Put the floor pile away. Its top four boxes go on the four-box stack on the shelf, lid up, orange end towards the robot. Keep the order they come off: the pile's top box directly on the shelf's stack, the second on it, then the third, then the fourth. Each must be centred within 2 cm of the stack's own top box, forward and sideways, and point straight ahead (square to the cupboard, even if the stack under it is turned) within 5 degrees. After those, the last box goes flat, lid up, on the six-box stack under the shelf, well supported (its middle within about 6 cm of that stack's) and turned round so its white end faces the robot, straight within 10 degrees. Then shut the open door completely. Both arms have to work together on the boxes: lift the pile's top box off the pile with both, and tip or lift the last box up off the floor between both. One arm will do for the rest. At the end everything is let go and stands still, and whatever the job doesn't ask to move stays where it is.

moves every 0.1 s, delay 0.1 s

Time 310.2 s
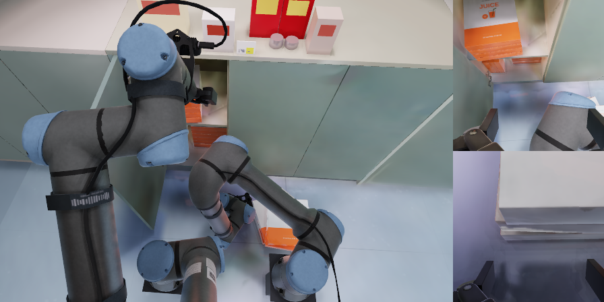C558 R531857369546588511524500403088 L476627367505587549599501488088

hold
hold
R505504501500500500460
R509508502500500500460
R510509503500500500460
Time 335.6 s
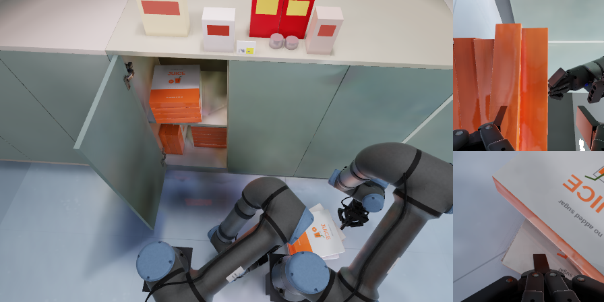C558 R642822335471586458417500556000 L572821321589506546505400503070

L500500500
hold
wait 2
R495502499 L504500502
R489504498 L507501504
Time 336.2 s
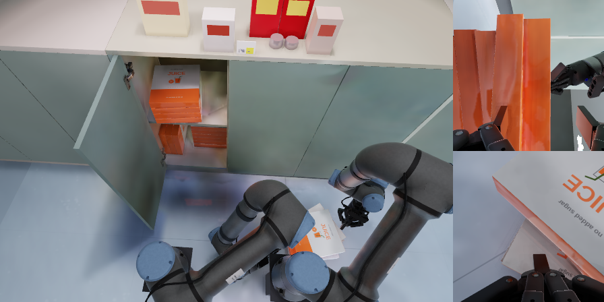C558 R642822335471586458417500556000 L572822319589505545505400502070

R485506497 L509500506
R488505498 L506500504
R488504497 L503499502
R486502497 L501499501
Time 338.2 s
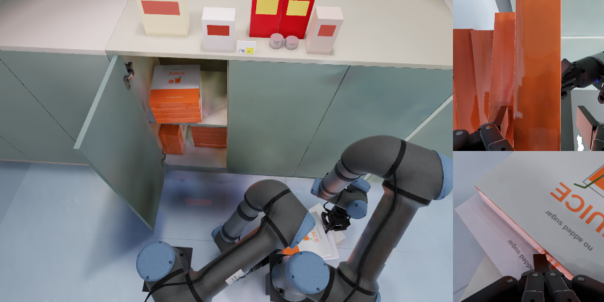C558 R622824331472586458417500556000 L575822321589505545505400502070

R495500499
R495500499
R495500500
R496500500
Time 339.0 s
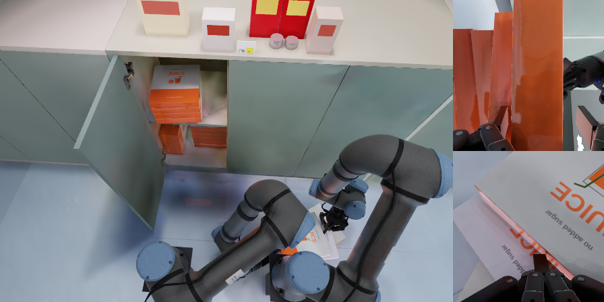C558 R620824331471586458417500556000 L575822321589505545505400502070

R503500500
R503500500
L500500500500500500460
L500500500500500500460
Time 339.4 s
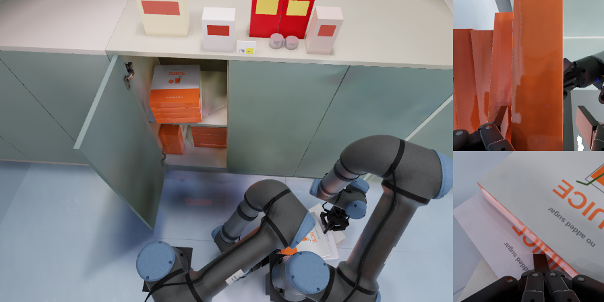C558 R621824331471586458417500556000 L575822321589505545505400502069

L500500500500500500460
L500500501500500500460
L500500501500500500460
L500500500500500500460
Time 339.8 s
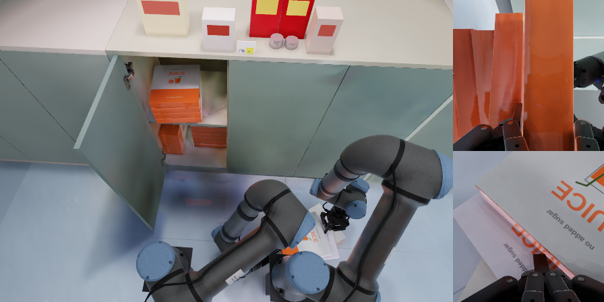C558 R621824331471586458417500556000 L575822321589505545505400502041

L500500500500500500460
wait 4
R499500500
R498500500 L500499500501500499490
R497500500 L500499500502500498490
R496500499 L500500500502500497490
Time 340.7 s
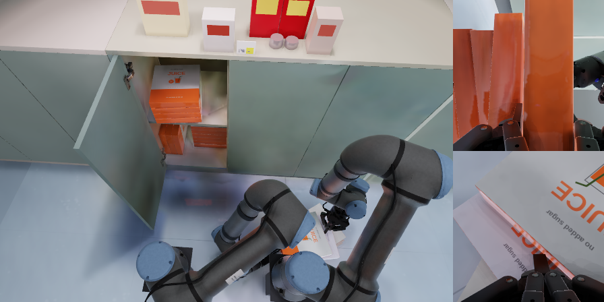C558 R621824331472586458417500556000 L575822321589504545504400502041

R497500499
R497500499
R498499499
R498499499
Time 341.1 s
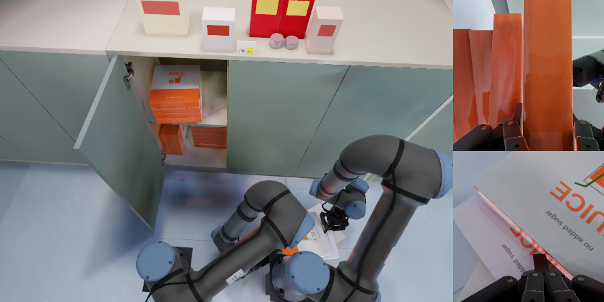C558 R620824331472587459417500556000 L575822321589502545502400501041

R498499499
R498499499
R498499499
R498499499
R498499499
R498500499
R498500499
R498499499
R498499499
R498499499
R497499499
R497499499 L500498500
R497493499 L500492500
R497487498 L501486500
R498482499 L501482501
R498482499 L501483501
R497484498 L501484500
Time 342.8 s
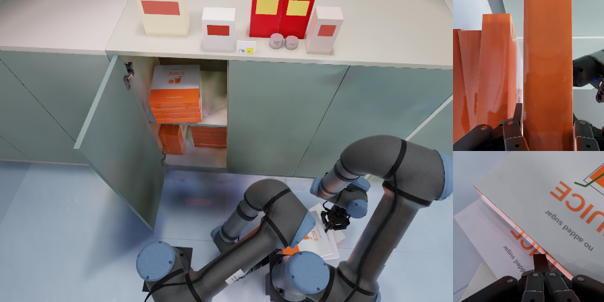C558 R620820331472587459417500556000 L575818321589502545502400501041

R497484499 L501484500
R497484498 L501483500
R498483499 L501482501
R498483498 L501482501
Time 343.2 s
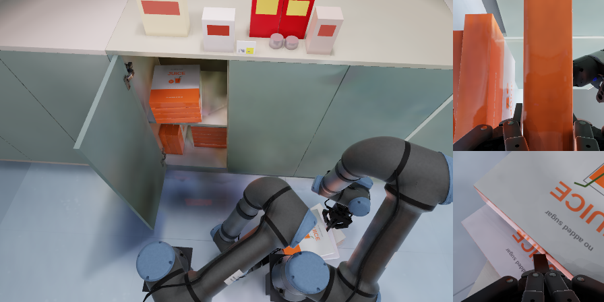C558 R620814331472587459417500556000 L575812321589502545502400501041

R498487498 L501486501
R500492499 L501491500
R501496499 L501495500
R503496500 L501495500
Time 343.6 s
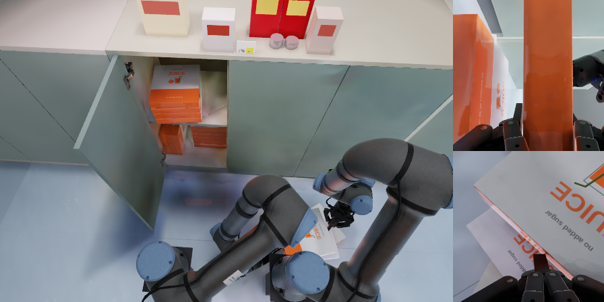C558 R620810331472586458417500556000 L575808321589502545502400501041

R504497501 L500496500
R504497502 L500497500
R504498502 L500498500
R504497502 L500497500
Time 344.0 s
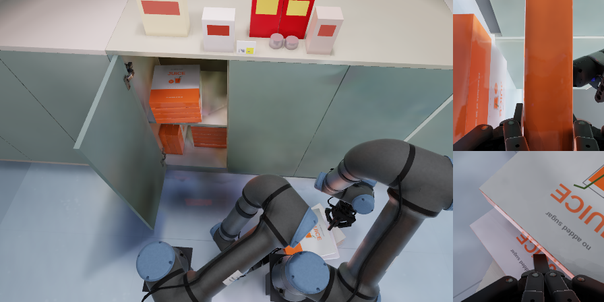C558 R621809331471586458417500556000 L575807321589502545502400501040

R504498501 L500498500
R503498501 L500497500
R503498501 L500498500
R503498502 L500498500
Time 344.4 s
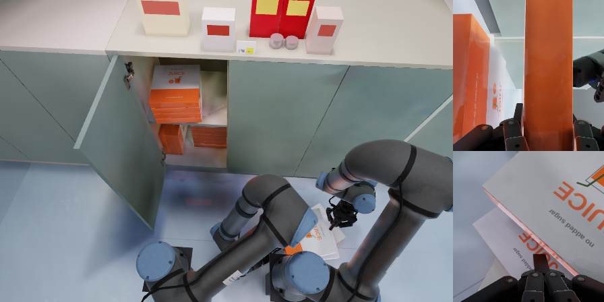C558 R623809331471586458417500556000 L575807321589502545502400501040

R503498502 L500498500
R503498502 L500498500
R503498501 L500498500
R503498501
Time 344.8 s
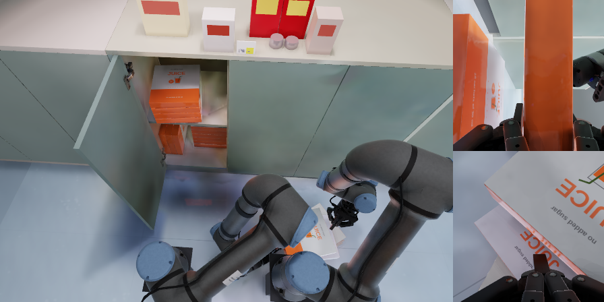C558 R624808332471586458417500556000 L575806321589502545502400501040

R503498501 L500498500
R503498502 L500498500
R503498502 L500498500
R502498502
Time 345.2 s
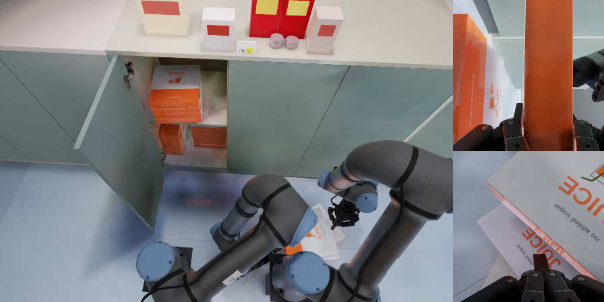C558 R624808332471586458417500556000 L575806321589502545502400501040

R501498501
hold
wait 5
L499496504499499500490
L494485513499495500490
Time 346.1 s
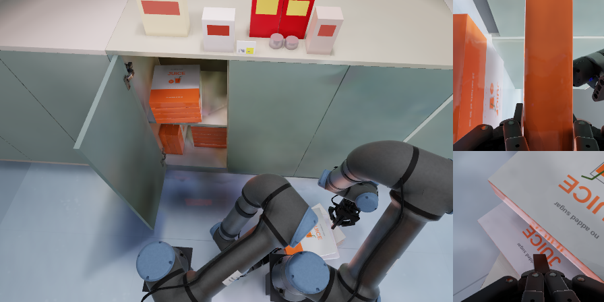C558 R625807332471586458417500556000 L575805321589502545502400501040

L487470526498489500490
L477456536497483501490
L466445541496479501490
L453439541495476501490
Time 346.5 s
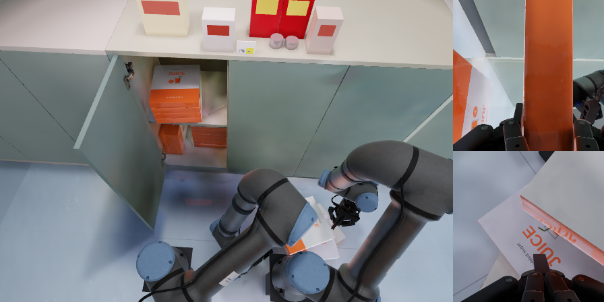C558 R625807332471586458417500556000 L570794331581504558502400504040

L441438537496475500490
L431440529496474500490
L425446520497475500490
L426453512497477500490
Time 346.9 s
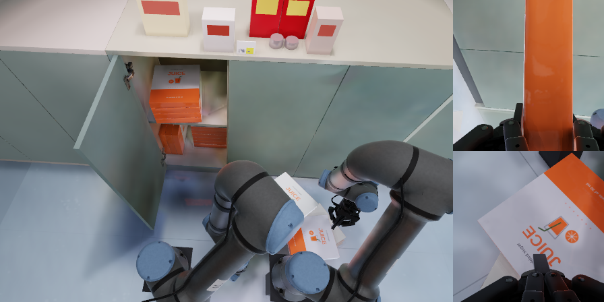C558 R625807332471586458417500556000 L548772344559509581501401510040

L432463506498480500490
L446473501499485500490
L466484499500491500490
L485494499500496500490
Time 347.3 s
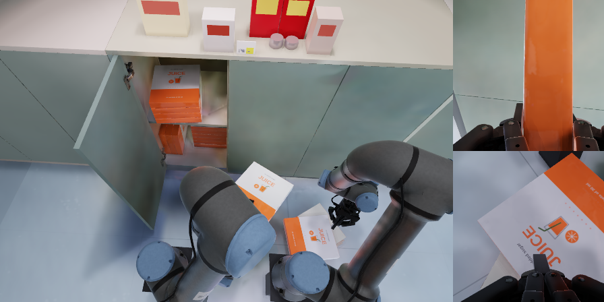C558 R625807332471586458417500556000 L525759347538511592498401512040

L497499500
hold
hold
hold
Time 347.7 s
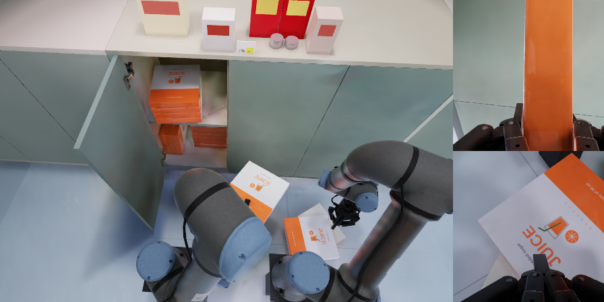C558 R625807332471586458417500556000 L522758347536511593498401513040

hold
L498496505501499499490
L489483516503495498490
L476465532506489495490
L461448544509483494490
L446437550512478492490
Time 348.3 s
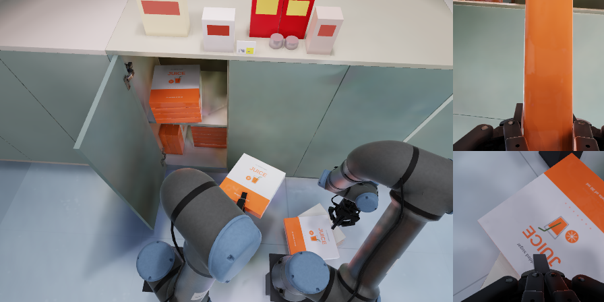C558 R625807332471586458417500556000 L519752353531507595494401509040

L432430548514476493490
L423427541515474493490
L419429530515475495490
L422435519515476496490
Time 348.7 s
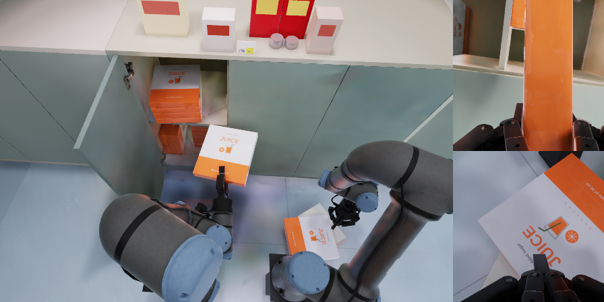C558 R625807332471586458417500556000 L493724373497487599484402486040

L430446509513479497490
L446459502510484498490
L465474498506490499490
L485489498503496500490
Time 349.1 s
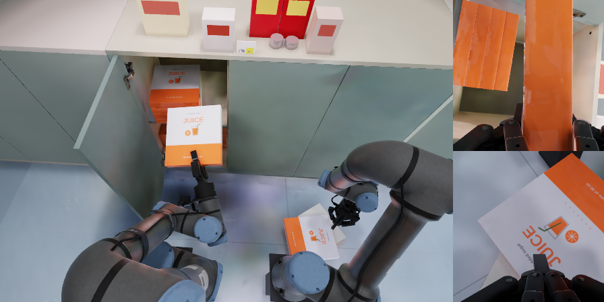C558 R625807332471586458417500556000 L469705377472472592485407467040

L497498499
hold
hold
hold
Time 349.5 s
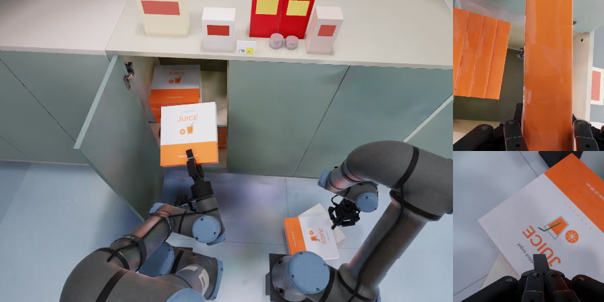C558 R625807332471586458417500556000 L467703377470471591486407465040

L500499508499500501490
L500496529496501504490
L496491557493501507490
L488488581490502508490
L476488594488503508490
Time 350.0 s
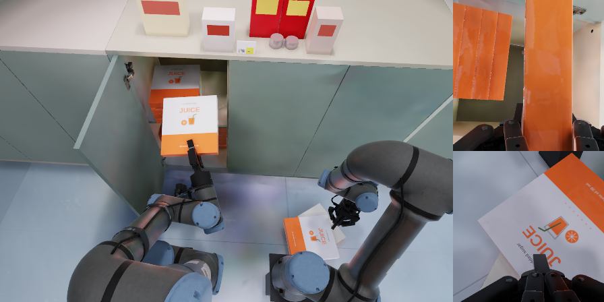C558 R625807332471586458417500556000 L467701390473474593491405471039

L463489597486504506490
L452492589486504504490
L447493573487503502490
L451495553490503501490
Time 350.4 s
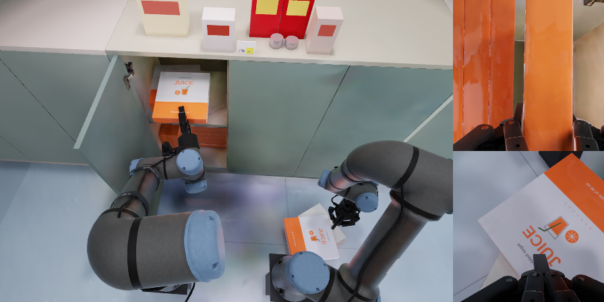C558 R625807332471586458417500556000 L455698424479489597498401488039

L466496532493502500490
L484499514497501500490
L496500504
L500500500
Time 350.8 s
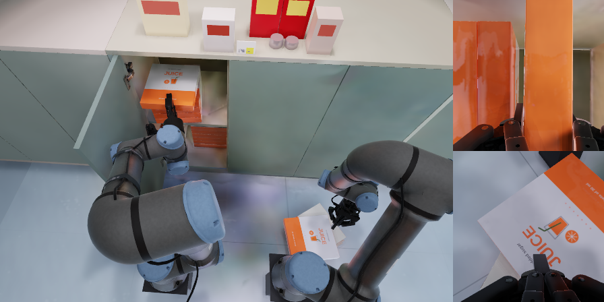C558 R625807332471586458417500556000 L444697436481497598498400496039

hold
hold
R503503498500503500500 L501504500
R506506496500506500500 L502509500
R508508494500509500500 L501510500
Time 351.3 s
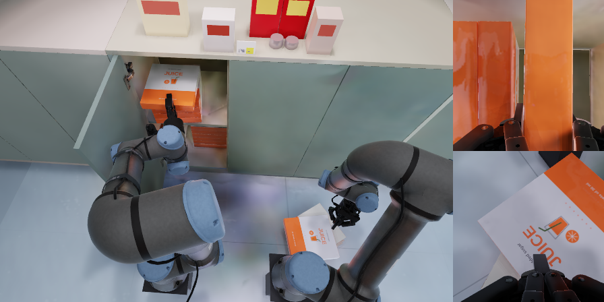C558 R625808332471586459418500558000 L444697436481496598498400496039

R507508494500509500500 L500508500
R508509493500510500500 L500503500500500500517
R509511493500510500500 L500502500500500500517
R510511492500511500500 L500500500500500500517
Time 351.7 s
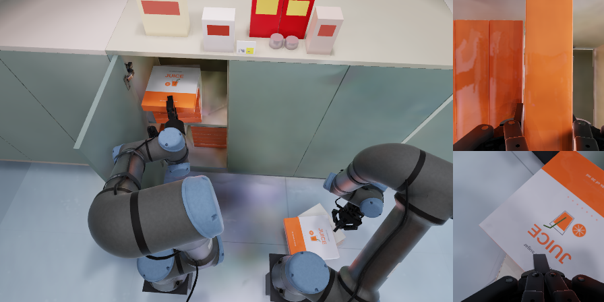C558 R628811329466586463426500567000 L445700436481496598498400496042

R507509494500508500500 L500500500500500500511
R507508494500508500500 L499501494
R507508494500508500500 L497500489
R508509493500510500500 L496500484
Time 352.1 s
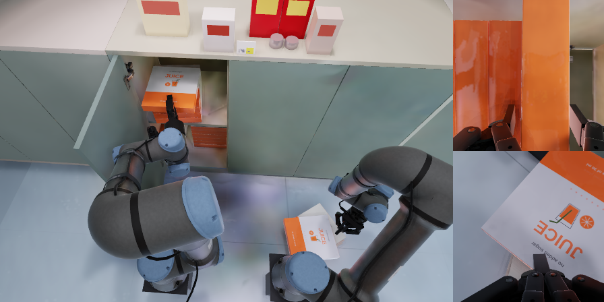C558 R631814327462586467433500575000 L444700435481496598498400496056

R507510494500509500500 L496499484
R507509495500508500500 L497500485
R507508494500508500500 L497500486
R507508494500509500500 L497500485
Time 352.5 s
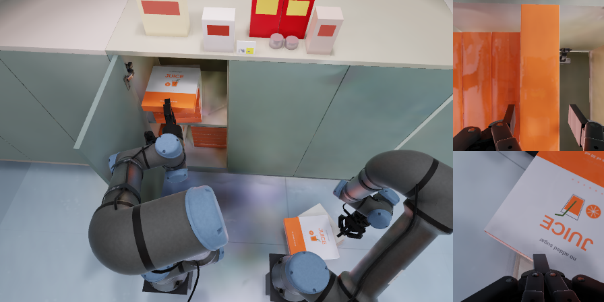C558 R634817325459587471442500582000 L443699429481496598498400496056

R508509493500509500500 L496500484
R508510494500509500500 L496499484
R507508494500508500500 L497500486
R506508495499508500500 L498495491
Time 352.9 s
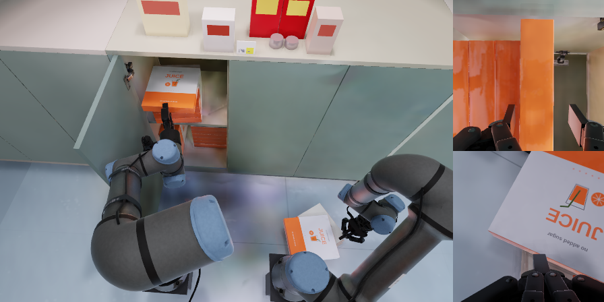C558 R636819322457587475450500587000 L441699424481496598498400496056

R506508495499507500500 L498491496
R508508499500503500500 L497486500
R508507504500497500500 L497484500
R507505506500495501500 L497486500
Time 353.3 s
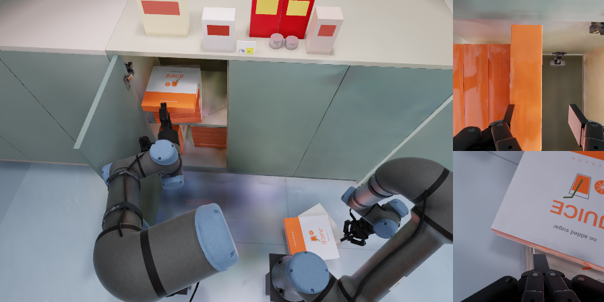C558 R639822321455587478457500590000 L441696422481496598498400496056

R506506507500494501500 L499492506
R507506507500495500500 L499498512
R509507508500493500500 L500500517
R508507508500493500500 L500500516
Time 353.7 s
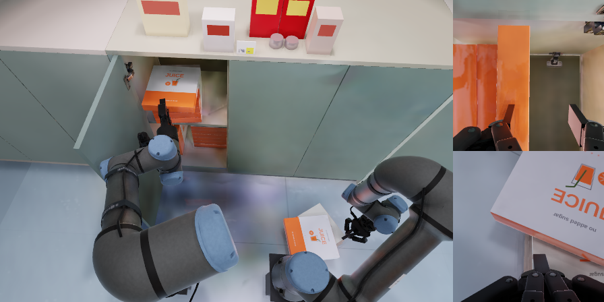C558 R642824324456587476451500587000 L440693425481496598498400496056

R508507508500493500500 L501499516
R507506507500494500500 L501500516
R508506508499494500500 L501499517
R508507508500494501500 L501500517
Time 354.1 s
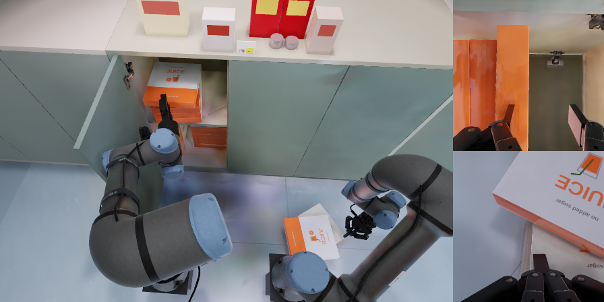C558 R645825327459587472444500583000 L441693431481496598498400496056

R508507508500493500500 L501499516
R507506507500494500500 L500500515
R505505505499496500500 L500500510
R505505505499496500500 L500500506
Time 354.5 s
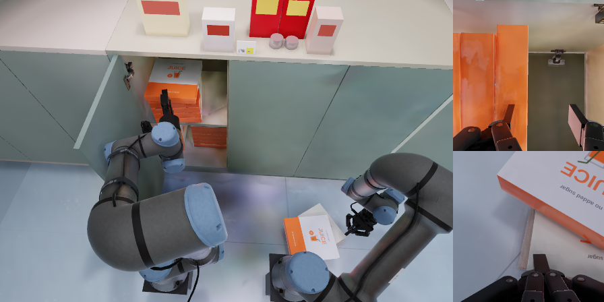C558 R648827329461587469438500578000 L441692436481496598498400496056

R505505505500495500500 L500500504
R504504504500496500500 L500500503
R504504504500497501500
R504505504500496501500
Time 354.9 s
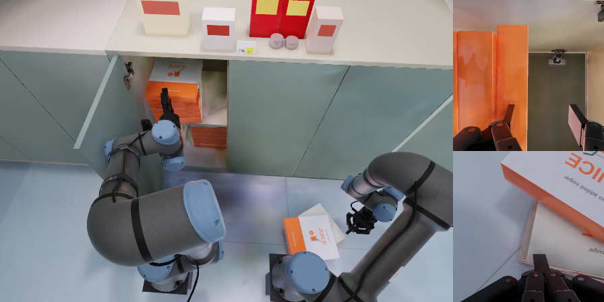C558 R650828331463587467434500575000 L441692437481496598498400496056

R505505505500496500500
R504504504500496500500 L500499499500500500514
R503504503 L500497497500500500514
R503504503499497500500 L500496496500500500513
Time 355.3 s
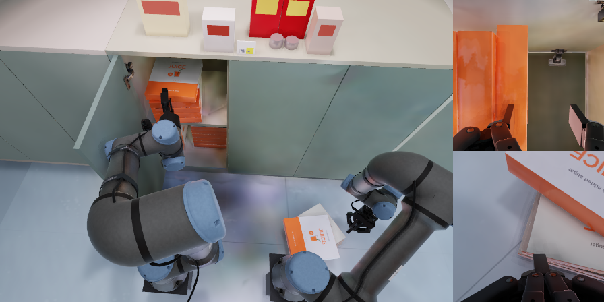C558 R652830333464587466431500572000 L441692437481496598498400496063

R502504502 L500496495
R502503503500497500500 L500497496
R501503502 L500498496
R502502502 L499498497
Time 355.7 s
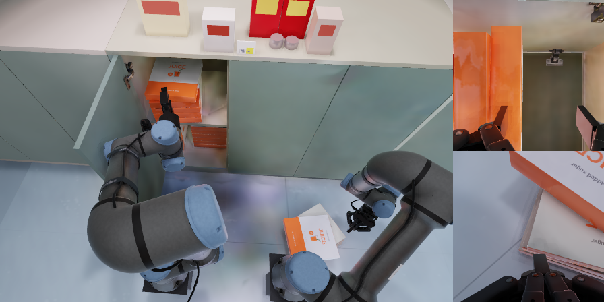C558 R653830334465587464429500570000 L441690436481496598498400496070

R502503502499499500500 L499499497
R501503501499498500500 L499498497
R501503501 L500499497
R501502501 L500498497
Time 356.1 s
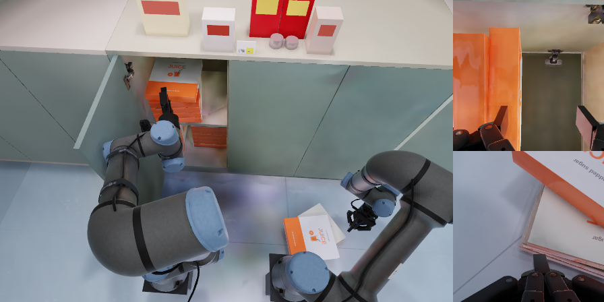C558 R654831334466587463427500569000 L441690435481496598498400496070

R501502501500499500500 L500499497
R501502501 L500499498
R501502501500498501500 L500499498
R501503501 L499499498
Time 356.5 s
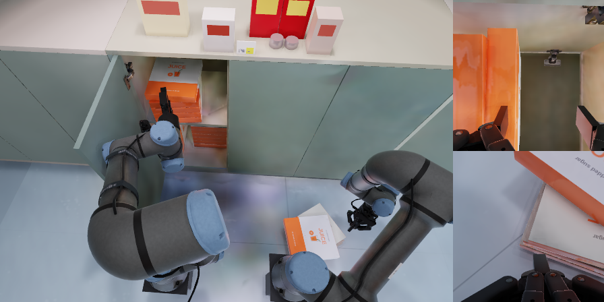C558 R654831335466587463427500568000 L441689434481496598498400496070

R501503501 L499498497
R501503501500499500500 L499499497
R501502501 L500499497
R501502501 L500499498
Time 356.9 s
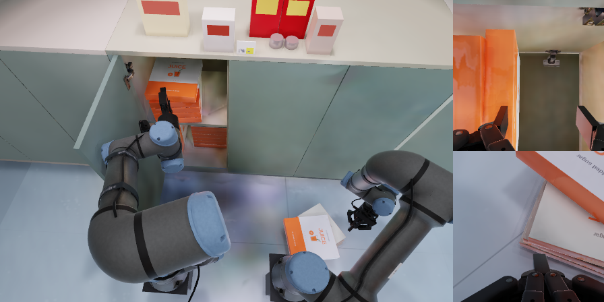C558 R655831335466586463426500567000 L441688434481496598498400496070

hold
hold
R499502499
R499502499
hold
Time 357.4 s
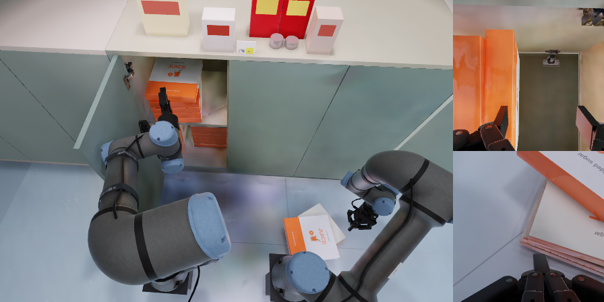C558 R655832336466586463425500567000 L441688433481496598498400496070

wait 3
L518521501497504499500
L563573497489514496500
L618631480480527494500
L592602480485521496500
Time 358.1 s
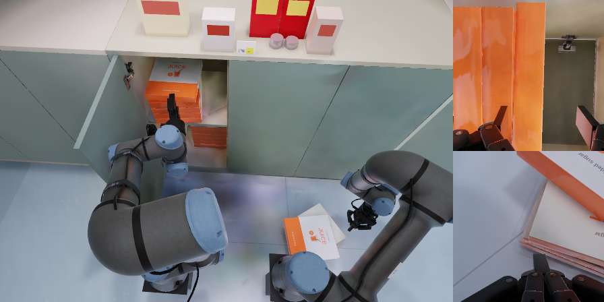C558 R655832335466586463425500567000 L455704432492505600496400505070

L599604457484523497500
L597600440483523497500
L584586445484520497500
L545545464491511499500
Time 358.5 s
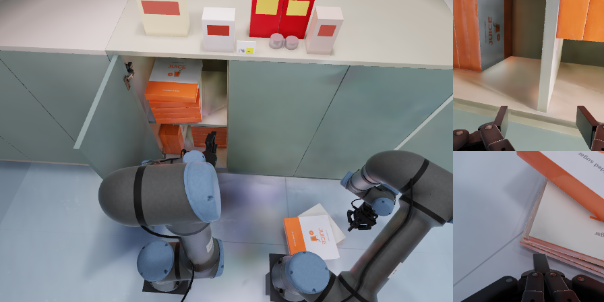C558 R655832335466586463425500567000 L492744413523527594497404528070

L515515486497504500500
L511512490498503500500
hold
hold
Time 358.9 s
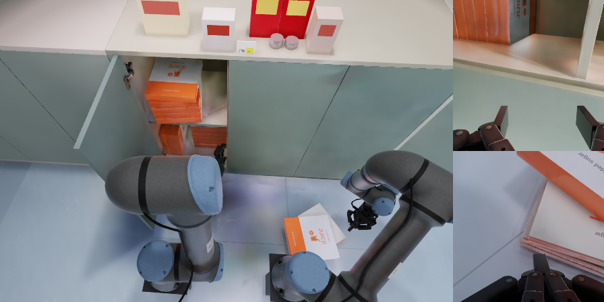C558 R655832335466586463425500567000 L499752407529532590498406534070

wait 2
L505504499500501500500
L519515496500504500500
L538531489500509500500
L557546480500514500500
